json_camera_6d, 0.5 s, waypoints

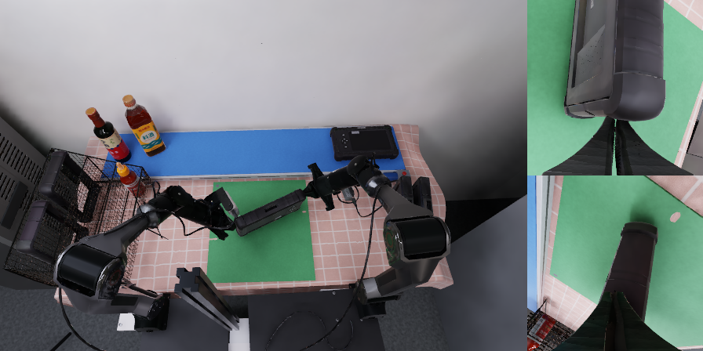R 128 53 951, -58 30 76, 39 92 -6, 0. L -93 147 905, 59 40 70, 44 57 -69, 0. Camera 965, -2 -51 -86
{"right": {"position": [0.128, 0.053, 0.951], "rotation": [0.717, -0.263, 0.646, 0.392, 0.918, -0.061], "gripper": 0.000}, "left": {"position": [-0.093, 0.147, 0.905], "rotation": [0.677, -0.719, -0.159, 0.440, 0.569, -0.695], "gripper": 0.000}}

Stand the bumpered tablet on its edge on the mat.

{"right": {"position": [0.104, 0.069, 0.944], "rotation": [0.661, -0.244, 0.710, 0.441, 0.891, -0.105], "gripper": 0.000}, "left": {"position": [-0.087, 0.123, 0.909], "rotation": [0.655, -0.727, -0.206, 0.449, 0.593, -0.668], "gripper": 0.000}}
